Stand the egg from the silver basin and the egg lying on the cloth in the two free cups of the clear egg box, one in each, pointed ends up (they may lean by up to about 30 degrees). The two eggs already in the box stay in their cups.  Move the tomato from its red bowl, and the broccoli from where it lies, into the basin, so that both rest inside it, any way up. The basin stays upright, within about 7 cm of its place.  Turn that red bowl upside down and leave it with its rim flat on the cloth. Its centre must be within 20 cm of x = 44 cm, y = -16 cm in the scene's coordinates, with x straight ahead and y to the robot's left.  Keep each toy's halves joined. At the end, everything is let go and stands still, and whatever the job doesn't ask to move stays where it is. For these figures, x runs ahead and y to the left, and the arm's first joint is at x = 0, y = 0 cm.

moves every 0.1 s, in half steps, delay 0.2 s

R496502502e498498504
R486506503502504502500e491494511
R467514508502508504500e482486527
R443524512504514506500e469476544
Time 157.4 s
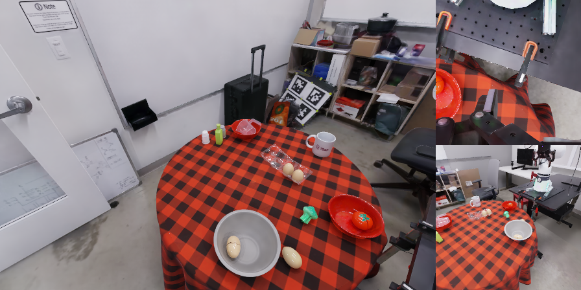C539 R591568282529594484452500412088e673471238

R423536515503520508500e452468563
R403548517505528508500e432462580
R388558520505534510500e414460590
R376572524505540508500e393462597
R368586527507544509500e373466600
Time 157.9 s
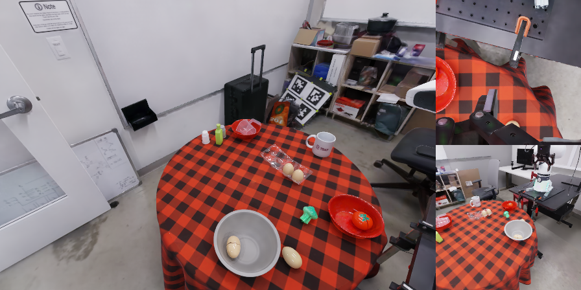C539 R582573283523596485446500416088e669468244

R362600531510550507500e351476596
R361616535514554505500e334486589
R363628539516558505500e320500576
R369640545520560505500e309516561
R378650552524560508500e305532545
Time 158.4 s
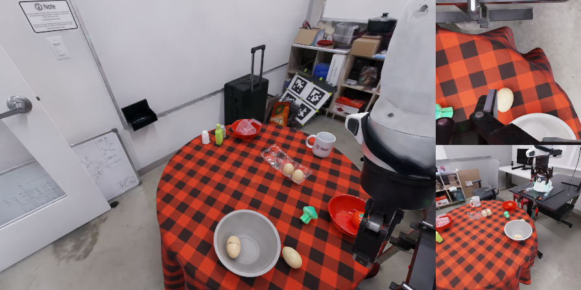C539 R559588287510598485425498434088e650462260

R386654556527560510500e302548529
R396654561531558512500e305564509
R405648566535554514500e310578487
R413638570537550517500e322590468
R421624573539544521500e337600455
